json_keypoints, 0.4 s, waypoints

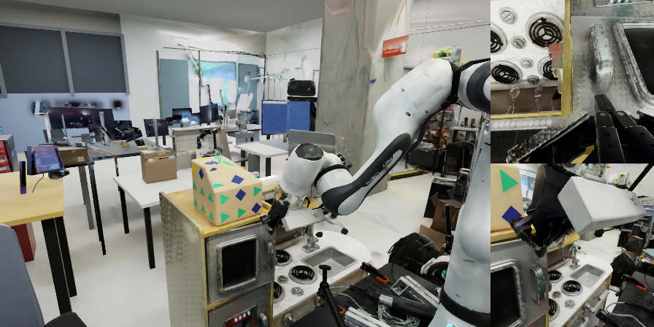R 458 284 400, 48 -4 -88, 6 100 -1, 1. Camera -202 808 853, 81 -52 -26, -54 -84 0
{"arm": {"points": [401.0, 288.3, 505.8, 457.5, 273.4, 400.5, 458.8, 294.6, 400.3]}}

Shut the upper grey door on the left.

{"arm": {"points": [422.4, 284.7, 503.3, 482.3, 274.5, 399.2, 482.0, 296.5, 399.2]}}
